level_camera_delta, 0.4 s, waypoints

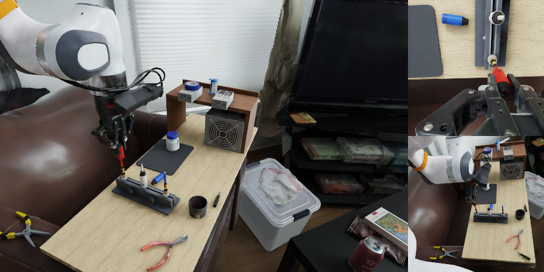R -220 372 530, 0 100 0, -41 0 -91, 20. Camera 744, 2 52 85, 100 -4 0

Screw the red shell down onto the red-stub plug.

R500525500500500500480
